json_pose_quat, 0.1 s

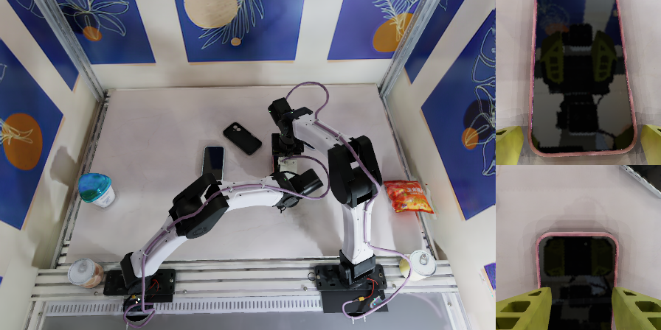R 413 -145 55, 23 -1 -97, -3 -100 0, 39. L 311 -139 20, 64 -6 -76, -6 -100 2, 78. Camera -168 -15 952, 51 0 -86, -2 -100 -1
{"right": {"position": [0.413, -0.145, 0.055], "rotation": [0.004, 0.993, -0.013, 0.117], "gripper": 0.039}, "left": {"position": [0.311, -0.139, 0.020], "rotation": [0.022, 0.938, -0.024, 0.344], "gripper": 0.078}}

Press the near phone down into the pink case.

{"right": {"position": [0.414, -0.148, 0.055], "rotation": [0.004, 0.993, -0.012, 0.116], "gripper": 0.044}, "left": {"position": [0.310, -0.138, 0.022], "rotation": [0.022, 0.939, -0.024, 0.343], "gripper": 0.093}}
